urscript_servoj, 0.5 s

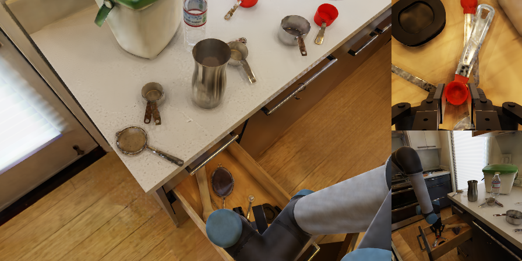R joints -176 -27 113 -164 -107 126, 445 98 -274, -18 -31 -93, -86 50 1, 21. Camera 488 268 552, 35 -29 -89, -64 -77 0
servoj([-3.0640, -0.4754, 1.9766, -2.8548, -1.8685, 2.2071])
rq_move(191)

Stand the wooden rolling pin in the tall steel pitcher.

servoj([-3.0817, -0.5745, 1.9757, -2.7865, -1.8193, 2.3172])
rq_move(122)
